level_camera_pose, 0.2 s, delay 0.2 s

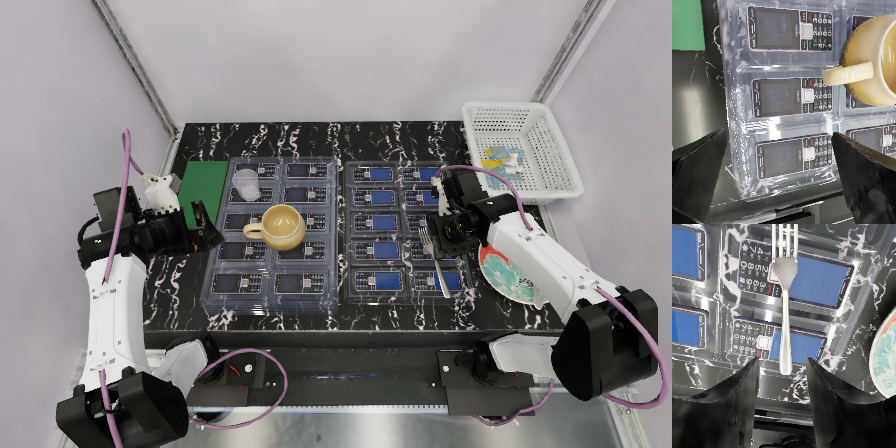R 242 746 363, -7 94 33, 98 1 20, 35. L -305 675 366, 27 71 65, 95 -32 -5, 84. Camera 856, -1 86 51, 100 2 0
R560687341493594533598501520035 L424669341527571565595468495084

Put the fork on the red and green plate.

R561695342492594532598501521034
